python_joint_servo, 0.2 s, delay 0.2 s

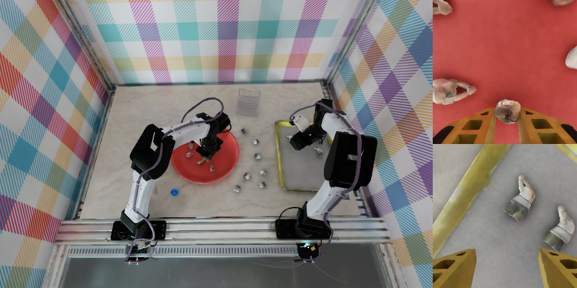R joints -12 101 67 -46 -13 -45, 349 -342 68, 21 19 -96, 57 -82 -4, 51. L joints -41 123 91 -56 0 -91, 311 39 29, 1 -1 -100, 77 -64 1, 17. Camera -168 -3 946, 50 2 -86, -1 -100 -2
right.servo_j([-0.210, 1.760, 1.171, -0.805, -0.233, -0.794])
right.gripper.move(0.051)
left.servo_j([-0.712, 2.145, 1.583, -0.985, -0.006, -1.585])
left.gripper.move(0.017)

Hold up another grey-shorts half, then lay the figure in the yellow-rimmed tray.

right.servo_j([-0.040, 1.917, 1.347, -0.950, -0.429, -1.294])
right.gripper.move(0.052)
left.servo_j([-0.700, 1.719, 1.221, -1.005, -0.010, -0.912])
left.gripper.move(0.000)
